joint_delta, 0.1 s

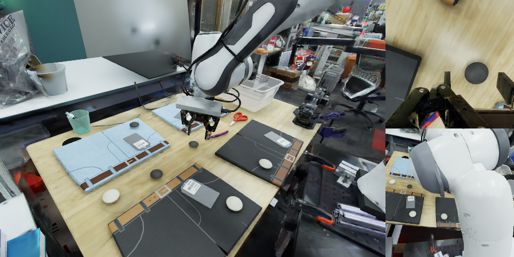R joints 37 33 -27 -118 27 146 64, 578 106 70, 0 1 -100, 96 28 0, 61. Camera 308 608 481, 42 -71 -56, -83 -55 7

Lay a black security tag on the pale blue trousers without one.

R473554518541516514482499
